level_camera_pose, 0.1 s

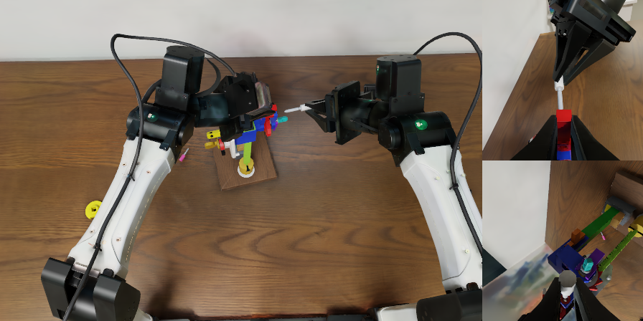R 140 634 369, -63 60 49, 17 72 -67, 11. L 51 597 344, 89 39 25, 17 23 -96, 10. Camera 932, 0 93 38, 100 0 0
R535658342437560549517572433011 L513649336589539525517523404010

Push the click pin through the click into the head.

R535659342437560549517572433000 L513650337588540527518524405000
